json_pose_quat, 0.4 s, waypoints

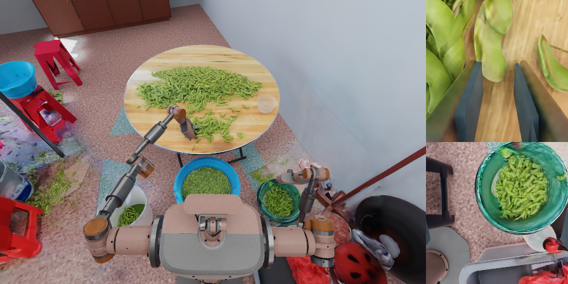R 376 -422 8, 31 -1 -95, -3 -100 0, 78. L 682 106 15, 8 -39 -92, -98 -21 0, 18. Camera -158 7 1156, 57 -1 -82, 0 -100 2
{"right": {"position": [0.376, -0.422, 0.008], "rotation": [0.003, 0.988, -0.017, 0.155], "gripper": 0.078}, "left": {"position": [0.682, 0.106, 0.015], "rotation": [0.129, 0.762, -0.615, 0.159], "gripper": 0.018}}

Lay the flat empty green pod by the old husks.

{"left": {"position": [0.676, 0.100, 0.018], "rotation": [0.128, 0.761, -0.615, 0.162]}}
